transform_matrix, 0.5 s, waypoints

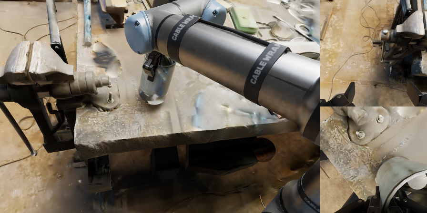R 547 -196 152, -11 9 -99, 73 -67 -14, 5. L 375 366 369, 46 -3 -89, 1 -100 3, 87. Camera 76 0 699, 52 -28 -81, -29 -95 14
right matrix: 0.677 0.728 -0.109 0.547 0.736 -0.671 0.094 -0.196 -0.005 -0.144 -0.990 0.152; gripper: 0.005
left matrix: 0.888 0.010 0.460 0.375 0.025 -0.999 -0.026 0.366 0.459 0.034 -0.888 0.369; gripper: 0.087

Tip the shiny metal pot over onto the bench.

right matrix: 0.550 0.806 -0.219 0.542 0.835 -0.533 0.134 -0.231 -0.009 -0.256 -0.967 0.157; gripper: 0.000
